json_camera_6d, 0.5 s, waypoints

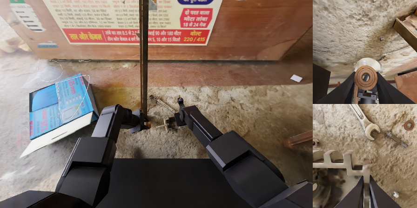R 141 98 775, -3 35 94, 98 -19 11, 8. L -47 108 719, 61 31 73, -8 -90 44, 34. Base. Camera 802, -1 -50 -86
{"right": {"position": [0.141, 0.098, 0.775], "rotation": [-0.218, -0.918, 0.332, 0.975, -0.194, 0.106], "gripper": 0.008}, "left": {"position": [-0.047, 0.108, 0.719], "rotation": [-0.791, 0.324, 0.519, -0.079, -0.895, 0.438], "gripper": 0.034}, "base": [0.000, 0.000, 0.000]}

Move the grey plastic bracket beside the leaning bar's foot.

{"right": {"position": [0.141, 0.098, 0.775], "rotation": [-0.217, -0.917, 0.334, 0.976, -0.193, 0.105], "gripper": 0.000}, "left": {"position": [-0.042, 0.120, 0.738], "rotation": [-0.793, 0.320, 0.518, -0.068, -0.891, 0.448], "gripper": 0.000}, "base": [0.000, 0.000, 0.001]}
